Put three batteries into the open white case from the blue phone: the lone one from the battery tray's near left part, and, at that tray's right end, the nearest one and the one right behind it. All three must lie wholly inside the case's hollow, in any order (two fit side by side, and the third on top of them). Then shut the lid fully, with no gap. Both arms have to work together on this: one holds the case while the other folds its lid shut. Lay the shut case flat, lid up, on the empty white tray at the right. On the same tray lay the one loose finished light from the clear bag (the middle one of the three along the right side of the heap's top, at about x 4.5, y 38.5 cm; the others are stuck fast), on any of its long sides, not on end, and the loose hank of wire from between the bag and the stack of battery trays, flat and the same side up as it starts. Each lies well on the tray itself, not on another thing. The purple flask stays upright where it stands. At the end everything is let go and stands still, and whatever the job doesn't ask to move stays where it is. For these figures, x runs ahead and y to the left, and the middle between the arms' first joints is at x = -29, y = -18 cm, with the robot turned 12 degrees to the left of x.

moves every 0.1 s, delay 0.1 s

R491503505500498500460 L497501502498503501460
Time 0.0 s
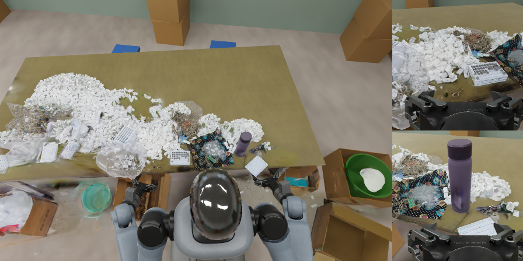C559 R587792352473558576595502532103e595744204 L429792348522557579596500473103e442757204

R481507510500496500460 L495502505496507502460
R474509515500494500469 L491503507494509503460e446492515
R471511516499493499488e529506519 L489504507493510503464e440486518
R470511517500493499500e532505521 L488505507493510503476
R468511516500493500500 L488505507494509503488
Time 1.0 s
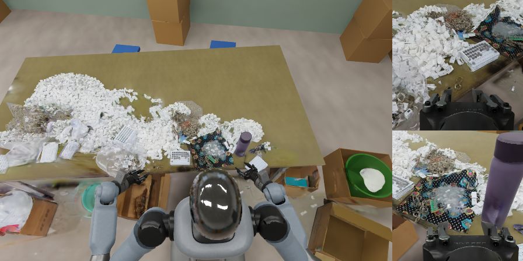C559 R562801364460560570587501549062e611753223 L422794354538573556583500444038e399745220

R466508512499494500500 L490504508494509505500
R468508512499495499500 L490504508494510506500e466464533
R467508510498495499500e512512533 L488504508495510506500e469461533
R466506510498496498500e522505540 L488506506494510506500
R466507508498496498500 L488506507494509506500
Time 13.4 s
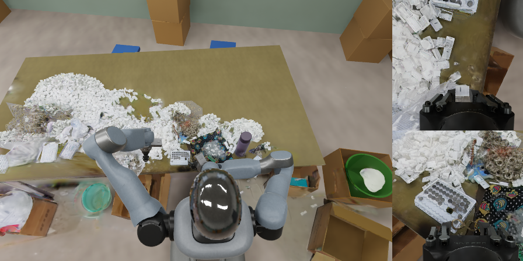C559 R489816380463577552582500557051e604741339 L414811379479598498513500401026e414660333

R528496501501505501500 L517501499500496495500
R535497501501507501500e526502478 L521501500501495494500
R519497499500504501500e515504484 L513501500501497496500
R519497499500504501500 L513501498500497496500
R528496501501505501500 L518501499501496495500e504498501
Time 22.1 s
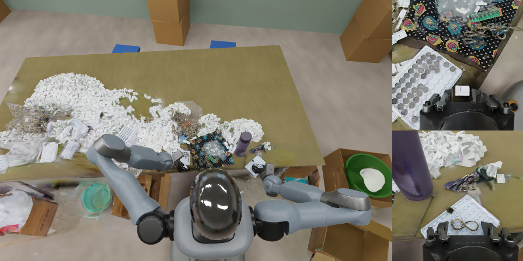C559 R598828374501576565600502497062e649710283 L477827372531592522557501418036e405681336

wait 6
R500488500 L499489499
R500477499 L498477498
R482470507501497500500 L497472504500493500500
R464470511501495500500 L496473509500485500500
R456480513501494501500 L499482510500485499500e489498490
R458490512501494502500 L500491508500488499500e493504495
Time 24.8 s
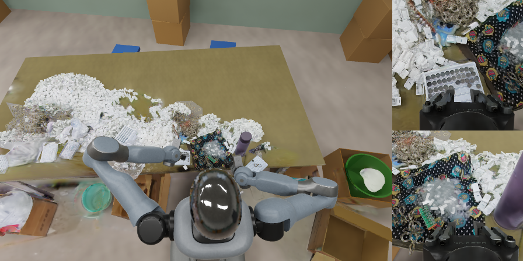C559 R545815381484576564597501523032e638735303 L471814384510593535596500473030e402681333

R470502498500495500500 L499499509500489500500
R461500498500494500500 L500498511500488499500
R477500500500496500500 L499499507500493500500
R477499499500495501500 L499499507500493500500
R471500496501494500500 L499499508500489500500
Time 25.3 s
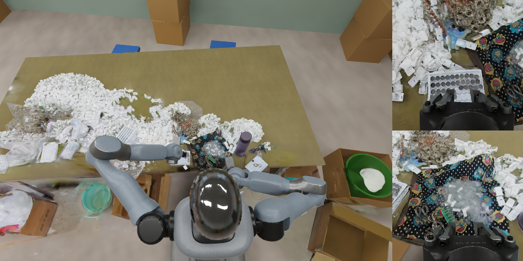C559 R532815379479576562595501531032e631744307 L470813388505593535599499489030e403683335

R462500494501493500500e482521510 L499499511500488500500
R477500496500496500500e488513505 L500500506500493500500e497512501
R479501495500496501500 L499499507500493500500e495515500
R471501492500493500500 L498500507499489499500
R463501488500491500500 L499498511500487499500
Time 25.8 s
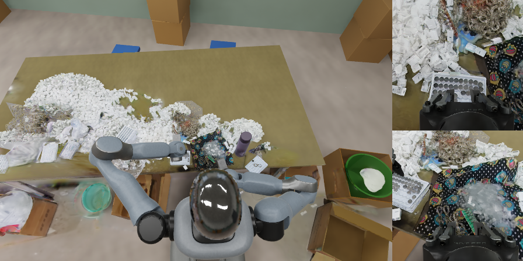C559 R518816376473575560592501540032e625750311 L469812391498594535600499507030e403687337

R478499494501495500500 L500499507500493500500
R479501494500495500500 L500500507500493500500e496518501
R471501491500493500500 L499500508499489500500e495525501
R463501489501492501500 L499501510499487499500
R478501494501495500500 L500500507500492499500
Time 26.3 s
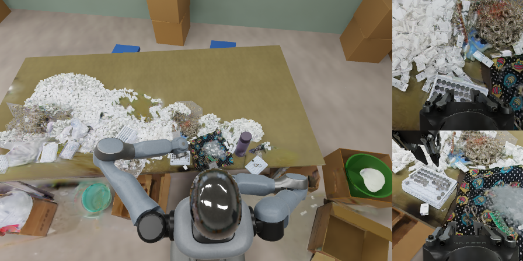C559 R505816371467575557587501550032e619755315 L469812394493594533597499523030e403693338

R478504496500496500500e486501516 L500500507500493500500e499518501
R471506497500496500500e479504520 L500501508500489500500e500525501
R464507496500495500500 L500501510500487499500
R479505498500497500500 L500501506500492499500
R480508503 L501501508500492500500e502518501
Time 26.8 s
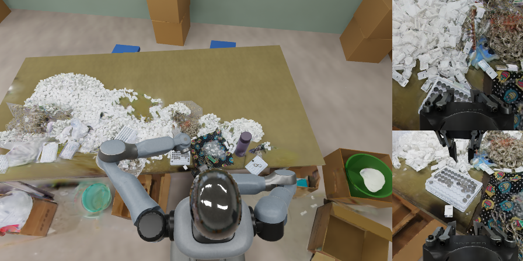C559 R490819366461575554582501557032e608759322 L468812398487594531591498542030e404702339

R473513505 L501502508499489500500e505523503
R466516504e468510515 L503503510499488499500
R481511503e481502513 L501501507500492499500
R495503504 L501502510500489500500
R500500503 L502505513499483500500
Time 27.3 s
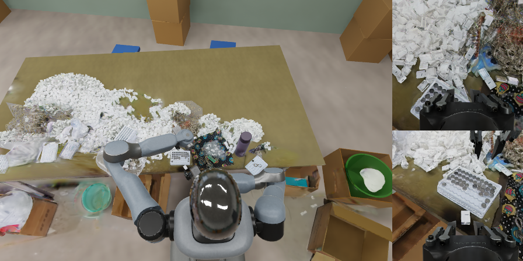C559 R479824367461575554582501558032e598762326 L468812402483594528582498557030e408708341

L506507518500481499500e520521510
L504508519500481499500e520523508
Re500493508 L508513518499481499500
Re500492509 L510513519500481499500
R499499502 L506509513500488500500
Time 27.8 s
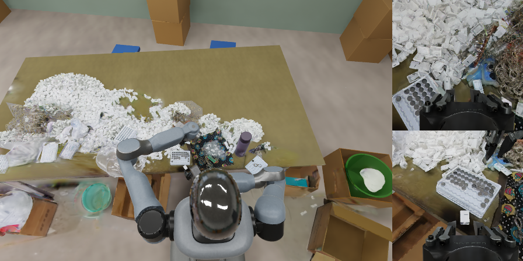C559 R479824368461575554582501558032e598761328 L472816411476595521559497581030e418716347

R500500500 L503508510500491500500
L505508510500490499500e515517502
L506508508499491499500e515518502
L504508506499492499500
L503506506500494500500
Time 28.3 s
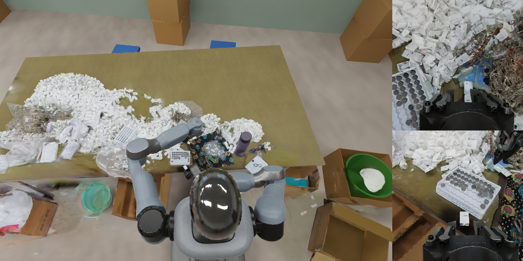C559 R479824368461575554582501558032e597760329 L474820416474595516544497590030e427722349

Re500494506 L503505505500495500500
Re500494506 L503504504500495500500
L503503504500495500500
L503504503499496500500
L503504503499496500500e508510499
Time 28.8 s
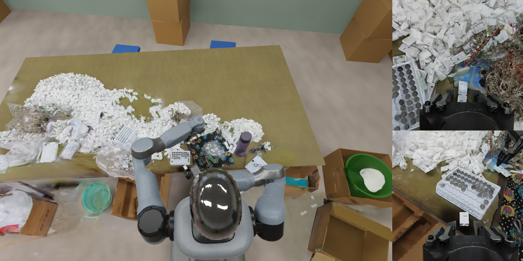C559 R479824368461574554582501558032e597759330 L476822418472595514536497593030e432724351

L501503502e504509498
L502503499
hold
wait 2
R499502501 L500503499498502496500
R498504502 L499505500496505493500
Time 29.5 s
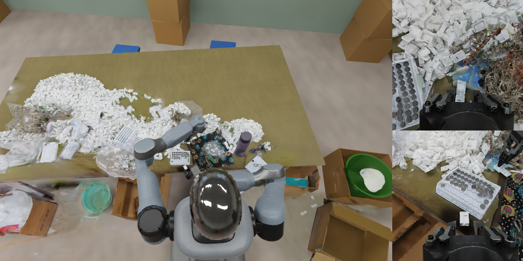C559 R479824368461574554582501558032e597759330 L476823419473595513535497594030e433727350

R499504503 L495504501496504494500
R499504503 L497504500496504494500
R499505504 L498505500496505493500
R499505503 L495505501496504494500
R499505504 L497504501498502497500
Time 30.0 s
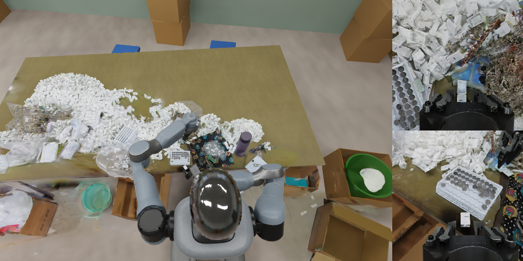C559 R478826369461575554582501558032e596759330 L476825419486599507543499590030e428728348

R498505503 L499503501e501508498
R499505503 L500503500e502508498
R499504502 L500503499
R499504502 L500503500
R499504502
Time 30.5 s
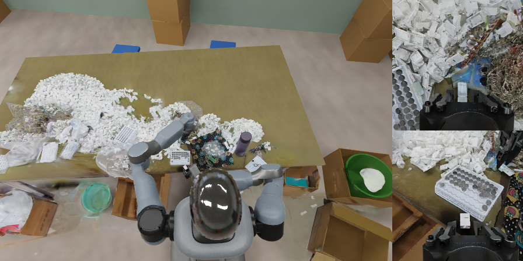C559 R477827370461574554582501558032e595759331 L475827419488599507544499590030e428730347

R500504502
R500502501500501500494 L500500500500500500494
R500501500500501500494 L500500500500500500494
R500501500500500500488 L500500500500500500488
R501501500500500500488 L500500500500500500488
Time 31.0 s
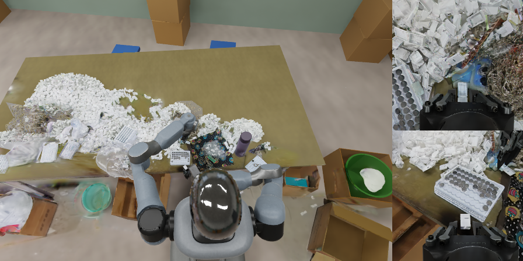C559 R477828371461574554582501557026e595760331 L475827419488599507544500590023e428731347

R501501501500500500488 L500500500500500500488
R501501501500500500490 L500500500500500500491
R501501501500500500491 L500500500500500500494
R501501500500501500494 L500500500500500500494
R501501500500501500494 L500500500500500500504
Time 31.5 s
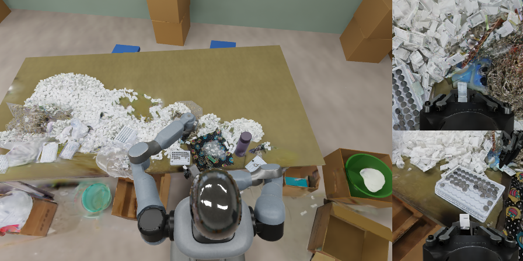C559 R477828371461574554582501557018e595760331 L475827419488599507544500590017e428731347

R501501500500500499504
hold
R500500500
hold
hold
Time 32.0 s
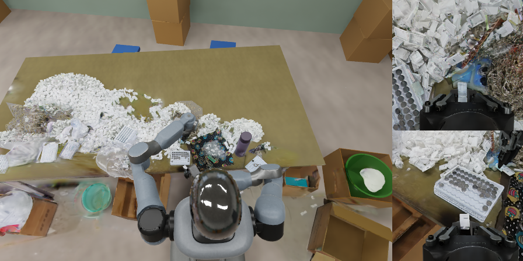C559 R477828371461574555582501557018e595760331 L475827419488599507544500590017e428730347

hold
R502489501 L500488500500503500500
R504477502 L500477500500506500500
R513470505 L500476500501510500500
R522471505 L500482496500513500500
R526474504501499501500 L499487494500513500500
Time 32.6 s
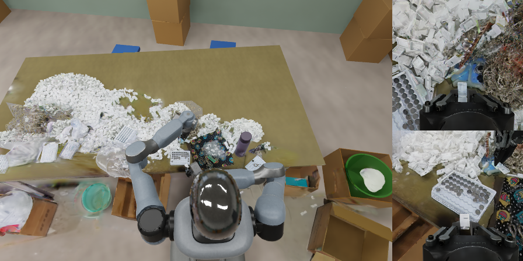C559 R480822371462575554582500557018e597757332 L475821419488599508551499586017e425728347

R526482503 L499491495501512500500
R531490503 L499495494500512500500
R535495503501499501500 L499496493500512501500
R521495502 L499497496501508501500
R521496502 L500498495500508500500
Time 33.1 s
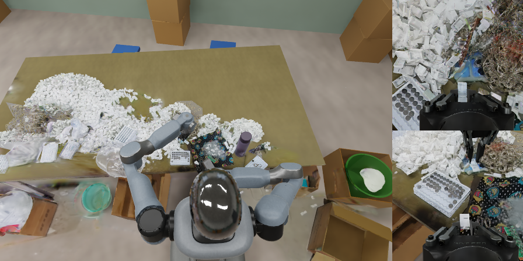C559 R498817374461575554581500558018e615747326 L475817416490599510570500571017e420724345

R527495502500498501500 L499498494500511500500e491488499
R537497504 L497498494500512500500e490486499
R522496503 L498497496500508500500
R521496501 L499498496500507500500
R527495501501498501500 L499498494501511500500
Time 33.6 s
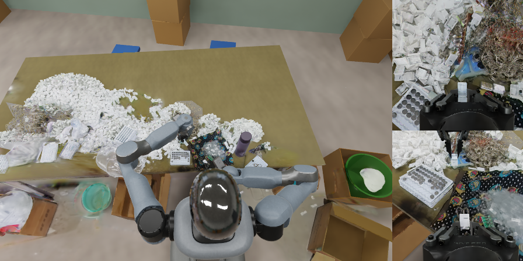C559 R511816375460575553580501559018e627739320 L474817413492599512581500558017e416721345

R537497503 L498498493501512501500
R522496501 L499499495500508501500
R522496501 L500498496500508500500e496489500
R527496500501498501500 L498498495500511500500e493487499
R537498502 L497498494500512500500
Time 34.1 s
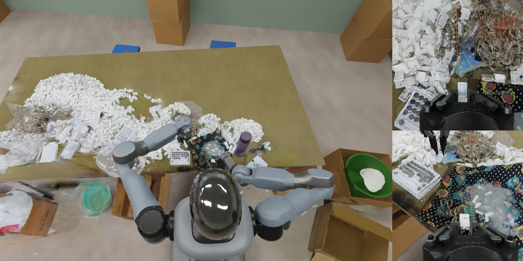C559 R525816376459575552579501561018e636730311 L474816411494599513591500542017e413718343

R522497501 L498499495500507500500
R522497501 L498499495500507500500
R528497499 L499498494501511500500
R537498500501499500500 L498498493501512501500
R523498501 L499499495500508501500e497488500
